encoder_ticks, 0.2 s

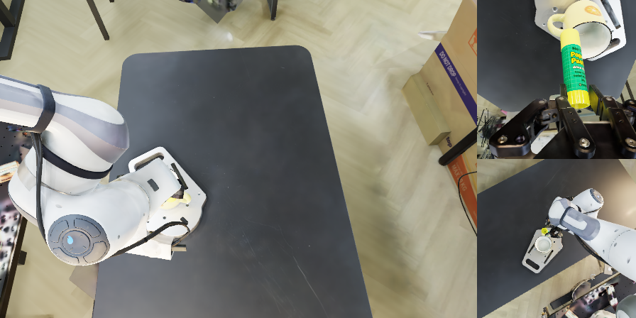R joints -42 21 32 -128 41 138 -121, 543 18 239, 11 58 -80, -98 22 3, 29. Camera 691 -291 907, 3 46 -89, 100 -7 0
1575,2289,2414,589,2511,3623,674,29

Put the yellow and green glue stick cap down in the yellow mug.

1541,2266,2449,548,2577,3591,580,0
